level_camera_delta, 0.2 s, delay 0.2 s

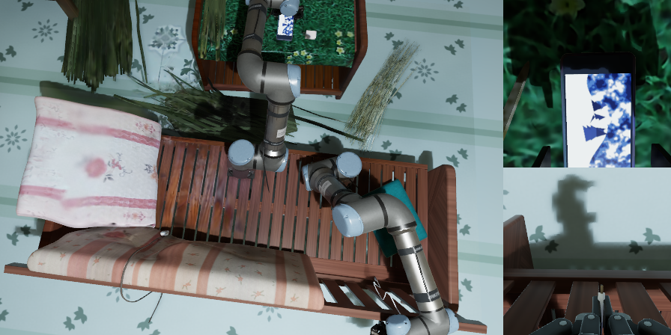R 510 1536 -237, 4 95 31, -99 0 12, 5. L 168 1523 1136, -1 100 1, 99 1 -12, 88. Camera 1750, 0 97 25, 100 0 0

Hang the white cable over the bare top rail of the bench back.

R500500499500500500518 L500500500
